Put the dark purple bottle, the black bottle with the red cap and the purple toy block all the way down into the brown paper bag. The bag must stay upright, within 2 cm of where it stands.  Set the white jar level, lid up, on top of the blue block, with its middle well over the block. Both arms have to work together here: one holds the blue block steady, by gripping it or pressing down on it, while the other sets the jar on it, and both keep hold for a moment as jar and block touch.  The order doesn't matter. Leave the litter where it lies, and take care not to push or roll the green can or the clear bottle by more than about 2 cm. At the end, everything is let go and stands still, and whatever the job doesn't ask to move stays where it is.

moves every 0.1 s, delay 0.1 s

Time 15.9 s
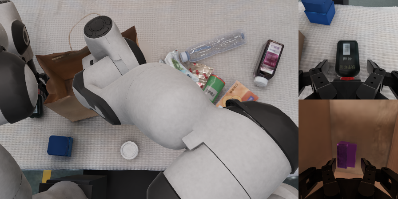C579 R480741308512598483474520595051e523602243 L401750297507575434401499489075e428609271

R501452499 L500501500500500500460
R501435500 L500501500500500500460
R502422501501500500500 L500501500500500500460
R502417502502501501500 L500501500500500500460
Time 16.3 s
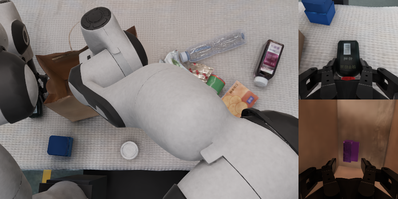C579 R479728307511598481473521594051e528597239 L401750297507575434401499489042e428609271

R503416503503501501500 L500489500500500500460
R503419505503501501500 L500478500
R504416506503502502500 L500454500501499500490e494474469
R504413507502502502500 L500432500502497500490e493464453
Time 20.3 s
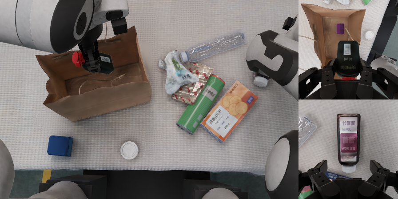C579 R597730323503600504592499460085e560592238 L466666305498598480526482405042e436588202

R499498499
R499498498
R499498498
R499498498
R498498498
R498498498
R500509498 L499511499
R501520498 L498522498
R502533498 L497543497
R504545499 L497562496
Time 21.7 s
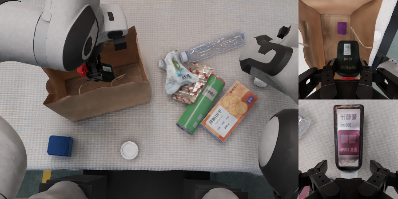C579 R597741321501600506592501460085e560596246 L464687305498598481525483405042e436587206

R504511506 L502578497
R503506507 L502578497
R503505506 L502578497
R503506505 L501578498
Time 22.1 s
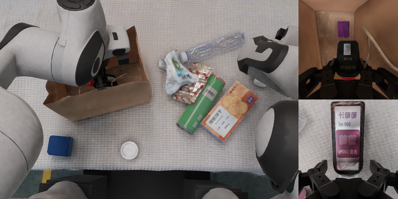C579 R597744322502600506592501461085e560598250 L464710304499598481524482405042e437587216

R502506503 L500571498
R502506502 L499564499
R501505501 L498552500500500503490
R501503501 L498542500500501503490
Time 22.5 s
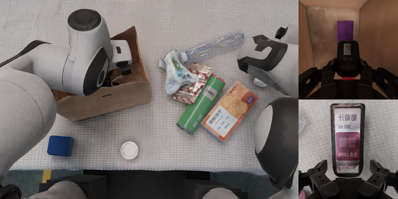C579 R598745322502600505592500461085e560598251 L465730304500598480525481405042e437588231

L497532500501501503490
L497524501501501503490
R499498500 L498523498
R499498499 L498522496
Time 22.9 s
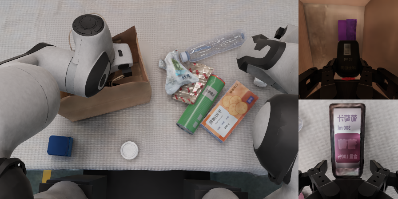C579 R598746323502600505592500461085e560599252 L465735305499598481524482405042e437590237

R499498499 L498522496500500502514
R499498499 L498522496500500502513
R499498499 L498522496500500502513
R499498499 L498521496499500502508
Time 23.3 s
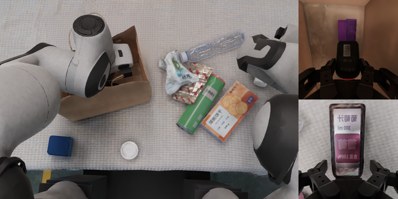C579 R598746323502600505592500461085e560599252 L465736305499598481524482405051e437590238

R499498499 L499514497
R499498499 L499504500
R499498499 L499495503
R499498499 L499491504
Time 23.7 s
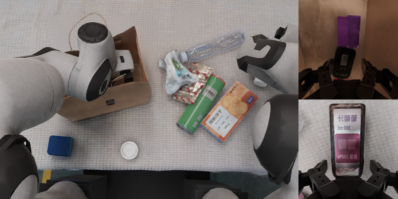C579 R598746323502600505592500461085e560599252 L464743303498598479525481405055e437592244

R499498499 L500491504
R499498499 L499492501
R499498499 L498493499
R499498499 L498494497
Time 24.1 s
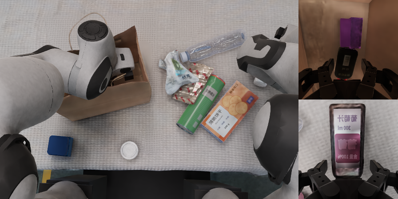C579 R598746323502600505592500461085e560599252 L465742304498598481524482405055e437592244

R499498499 L498495497
R499499498 L498496497
R499500498 L499499497
R499500498 L499501497
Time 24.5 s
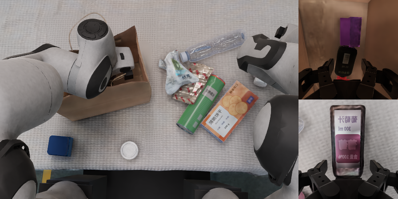C579 R598745323502600505592500461085e560599252 L464740304497598481524482405055e437592243

L499502497
L500502497
L500502498
hold
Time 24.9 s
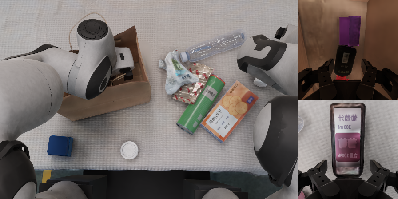C579 R598745323502600505592500461085e560599251 L464740304497598480524481405055e437592242

hold
hold
hold
R500500500500500500460 L501489501501500500494
R500500500500500500460 L501477501501500500494
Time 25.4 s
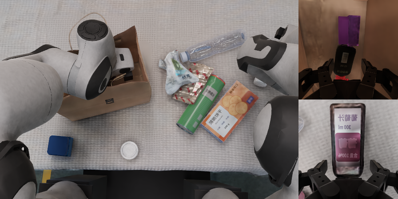C579 R598745323502600505592500461085e560599251 L464741303497598480524481405055e437592242

R500500500500500500460 L501455501501500500491
R500500500500500500460 L501435499
R501501500500500500460 L503421499
R501501500500500500460 L505413499
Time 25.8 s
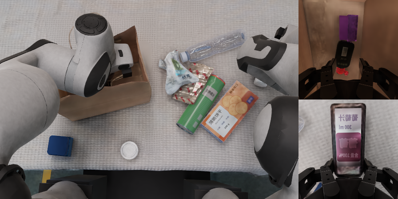C579 R598745323502600505592500461054e560599251 L463730304495598481525483405046e437589233

R506491501500500500460 L507412498500501496500
R512481503 L509414497500501496500
R519458505500498500490 L510412497499501495500
R524437508500496500490 L510410498499501494500
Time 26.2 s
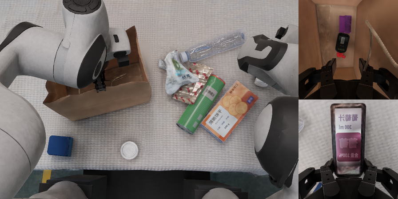C579 R599744323502600505592500461054e560598250 L462705304492598482527485405046e437587213

R506420508499488500490 L502411493500503489500
R485411506498481500490 L493413486502505485500
R456416500497474499490 L473439470506508475513
R437424495497470499490 L457462456509510467513
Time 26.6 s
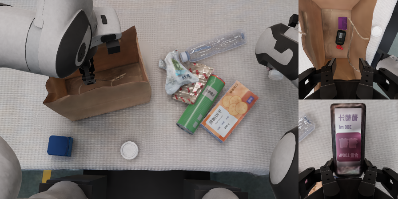C579 R601725324502600503597499475054e562592237 L459680302497599484525485404046e435589197

R427432492496467498490 L445487444511511461521
R425437489496465497490 L441502437512511459509
R428440488496464496490 L443511435513511457516
R432440488497463496490 L447513438513511457508
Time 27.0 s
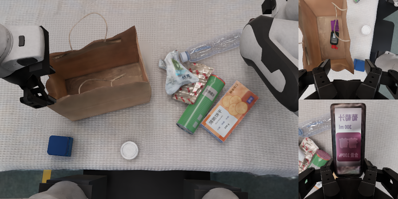C579 R578705323502600500600498508054e560587219 L438674288528596489512486402067e429596177

R434439489497463495490 L452523446512510459515
R436437491498463495490 L454532453511510461507
R435437493498463494490 L459551464508509469509
R433439495498463494490 L464566472505509475500
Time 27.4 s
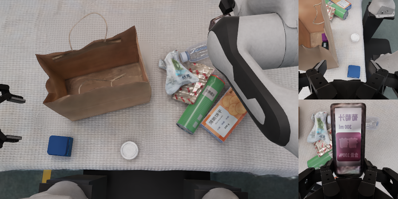C579 R558691320504600498591497541054e560587208 L422680272560580495501493400082e426603166

R430445496499463493490 L472581482501508481500
R427450497499462492490 L475592489499507487500e455457610
R424458497500461492490 L479598493497506491500e457459640
R422464497500460492490 L481599494496506493500
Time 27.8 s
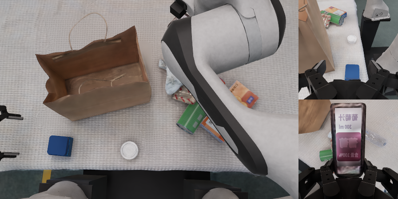C579 R531673317510600501564493576054e559587203 L414702264578563498495503400085e417596182

R420472498500460492490 L482593496496505496500
R418479500500460491490 L478591497495505500500e526517734
R415486502501461491490 L473578497495505504500e531531702
R412491505501461491490 L473568497495505505500e526542663
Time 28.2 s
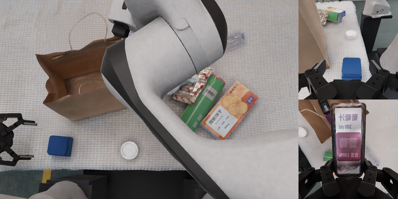C579 R505665312513599508527489596054e557587205 L415724263584555497494504400085e412590221

R415494507502464492490 L479547497496505503500
R419495509502466493490 L484526500498503501500
R438495512502474494490 L486510507
R454495514502480496490 L488501513504498500500
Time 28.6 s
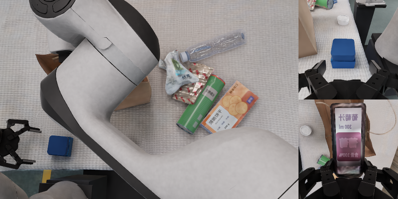C579 R480664309515598514489487599054e551587211 L412738259581557487488495401085e419598254

R473495517502489497490 L489499514505497500500
R486495517502494498490 L491499513505498500500
R493495516502497498490 L492500510504499500500
R495495514502498498490 L495501506
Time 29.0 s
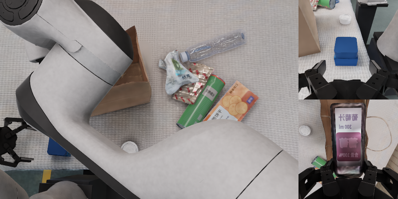C579 R472664309515598516477487596054e547587214 L410738261581557490489498401085e418598255

R495496513 L497502502
R495496513 L499503498
R495497511 L499504497
R496499508 L499503496
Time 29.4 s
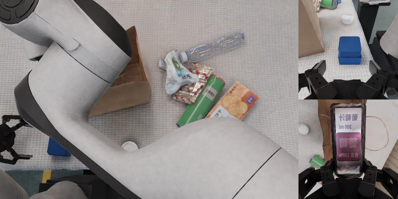C579 R472663311516597518476486596054e546587215 L409738263582557492490501401085e418599256

R498500504 L499502497
hold
R502499498
R503498497
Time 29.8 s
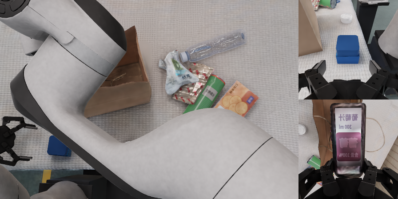C579 R470664314516597518475486596054e545588217 L409739262581557491489500401085e418599257

R503498497
R502498498
R502499498
R502499498
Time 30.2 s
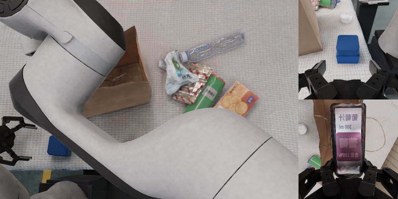C579 R470663313517597518475486596054e545588217 L409738262581557491489500401085e418600257

R502499498
R502499498
R502499498
R502499498
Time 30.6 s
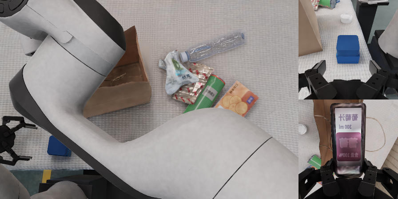C579 R470663313517597518475486596054e545588217 L409738262581557491489500401085e419600257

R504507499
R507516501500501501490
R508536501499501503490
R508554502499500506490
R506568502499500509490
R504575500498500510490
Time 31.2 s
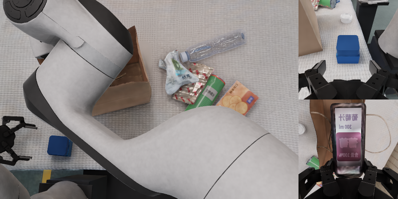C579 R472669314516597518475487596054e545588218 L409738262581557491489500401085e419600257

R503577498497500509490
R501577499497500507490
R499577501498500506490
R498578503498501504490
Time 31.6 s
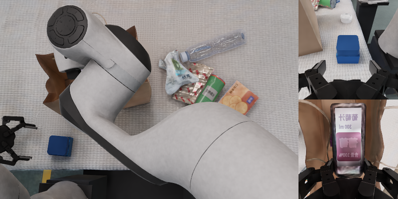C579 R475693313509598517475486596054e544588220 L409738262581557491489500401085e419600257

R499578504498502503490 L509505499
R499578505499502502490 L517511498
R499570506500503502490 L526518497
R498563505500504502490 L532524495
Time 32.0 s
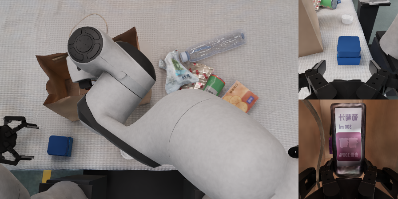C579 R476714313508599515473487595054e539591228 L411739262582557492491500400085e419600258

R497552504501504502490 L533528493
R497543504501504502490 L532530491499503502500
R497533504501504502490 L525528490499503502500
R497526503501504503490 L520526490499503502500
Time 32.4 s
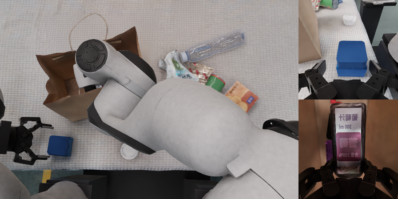C579 R476728313508599515473488595054e533594236 L422744263583556494492501400085e421601260

R497518503501504503490 L510520491499503502500
R497512503501504503490 L503515492499503502500
R498509503501504502514 L499511494499503502500
R498507503501504502510 L498509495500502502500e499504505
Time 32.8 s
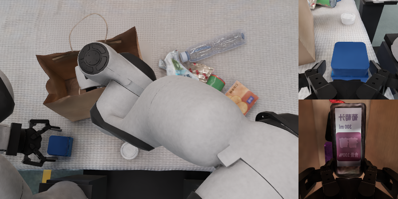C579 R476732313508599515473487595054e532596238 L426748261583556493491500400085e423603263

R498507503501504502510 L498509496500502502500e499503504
R498508503501504502500 L498509496500502502500
R499508502500503501500 L499507497
R500509500 L499505497
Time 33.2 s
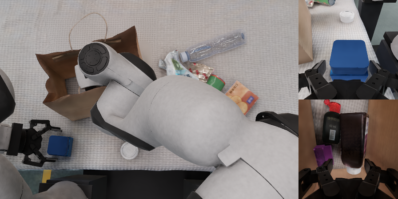C579 R475732314507598516475486596064e532596239 L426749261581557491490499401085e423603263

R500508499 L498503498
R499506499 L498501499
R498503500
R498500500
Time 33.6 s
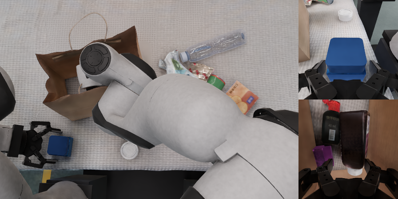C579 R476734314507599516477486596064e531596240 L426750260581557491489499401085e422604264

R498498501 L500499502
R499498501 L500499502
L500499502
L500499502
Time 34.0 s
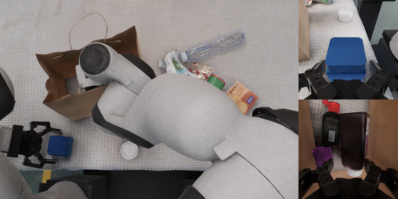C579 R475734314506599516477486596064e531597240 L425750260581557491489499401085e422604264

L500499502
L500499502
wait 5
R501488499500500500494 L501499500500500500460
R501475499500500500494 L501499500500500500460
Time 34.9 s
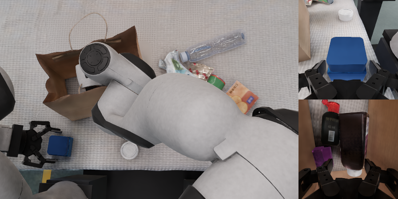C579 R475734314506599516477486596064e531596240 L425750260581558491489500401084e422604264

R501452499500500500483 L501499500500500500460
R501430497500500500488 L501499500500500500460
R502415495500499501489 L501499500500500500460
R503408493 L501499500500500500460
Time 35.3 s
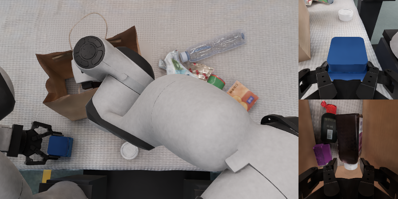C579 R475727316508598516477486596046e533595237 L425750260581558491489500401060e422604264

R504405491499498502500 L501501500500500500460
R504405490498498502500 L501502500
R504405485498502501500 L501502500
R504405481498506500500 L501502500
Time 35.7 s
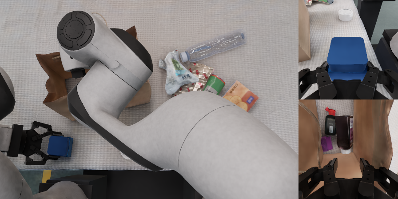C579 R475696316509598518478485596046e543589223 L425750260581558491489500401060e422604264

R509425461497524496507 L501502500
R513444442496542493507 L500502500
R516472425494557490513 L500502500
R517491417492564488507 L500502500
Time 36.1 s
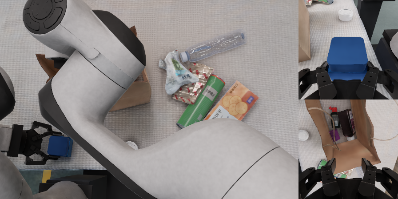C579 R479674309518597514498486599052e547587214 L425750260581558491489500401060e422604264

R519501414489567489512 L500502500
R520504415486569490507 L500502500
R520503417484569493513 L500502500
R520501417482569495507 L500502500
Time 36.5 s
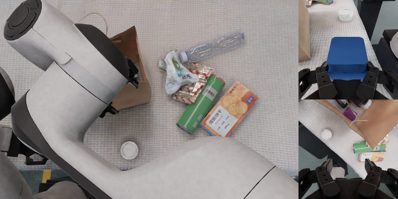C579 R485672281533593483568489573066e548587211 L425750260581558491489500401060e422604264

R520505419482569499513 L500502500
R522509419482569502506 L500502500
R520525428483569506510 L500502500
R518539435485568508505 L500502500e496500499
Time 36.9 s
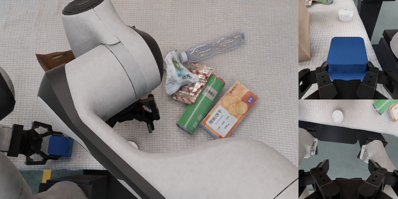C579 R488674263517585451598492519079e551587207 L425750260581558491489500401060e422604264

R509563461489559510506 L500502500e496500499
R502580483493549510500 L500502500
R495588505495538509500 L499502500
R490589519496530507500 L499502500
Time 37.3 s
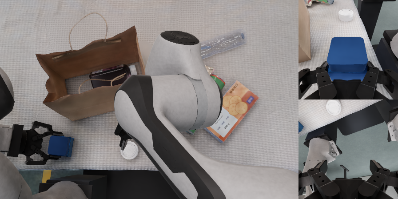C579 R492693251474577442589496455085e557588195 L426750260582557491489500401060e422604264

R486588526496523507500 L499502500
R484589531495519507500 L499502500
R486588527495514507500 L499502500
R490587522496510505500 L499502500
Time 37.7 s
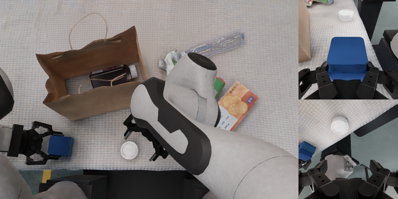C579 R490717257456575450575499433085e551587210 L426750260582557491489500401060e422604264

R492570516498506504500 L499502500
R492552513499503504500 L499502500
R493530510501502504500 L499502500
R493514510502502504500 L499502500
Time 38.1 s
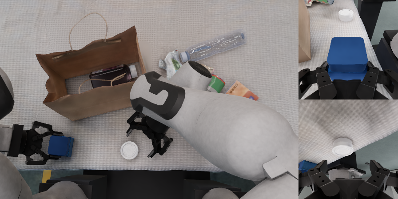C579 R489738259453571448571496430085e542591233 L426750260582557491489500401060e422604264

R495504508503502503500 L499502500
R496500507504502503500 L499502500
R497500506504502503500 L499502500
R498500505503502503500 L499502500
